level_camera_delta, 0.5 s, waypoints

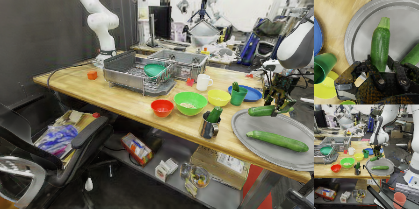R 490 369 530, 2 100 -2, 8 -2 -100, 42. Camera 444, 1 55 84, 100 -2 0

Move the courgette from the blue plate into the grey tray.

R498537503501497502459
